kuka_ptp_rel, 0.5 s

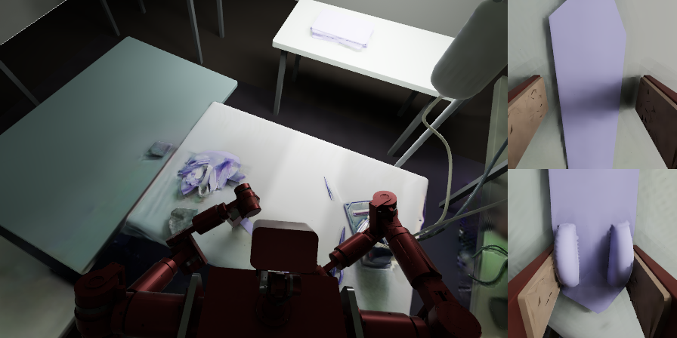R joints -9 96 -17 -117 -120 -90 -90, 164 -117 13, 0 1 -100, 59 -81 -1, 35. L joints 23 107 -36 -70 -33 110 -110, 392 99 16, 0 0 -100, 74 -68 -1, 53. Camera -9 51 1142, 50 2 -87, 7 -100 2

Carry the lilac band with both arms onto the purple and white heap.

R: GRIP(0.0)
L: PTP_REL {A1 -1.57, A2 -2.18, A3 3.86, A4 -0.89, A5 -4.67, A6 -1.93, A7 -2.38}
L: GRIP(51.9)
